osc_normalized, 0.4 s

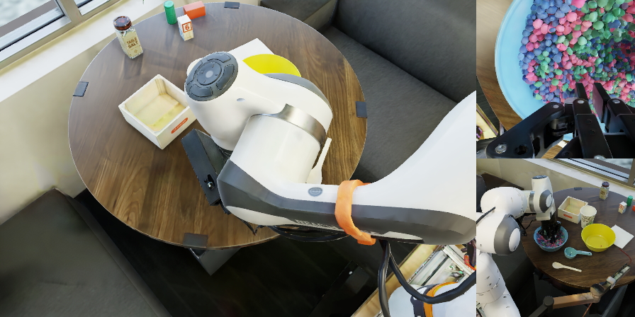R 452 108 60, -7 -25 -97, 97 -26 0, 13. Camera 264 332 666, 35 -30 -89, -64 -77 0

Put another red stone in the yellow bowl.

[0.000, -0.001, -0.059, 0.000, 0.000, 0.000, 0.69]
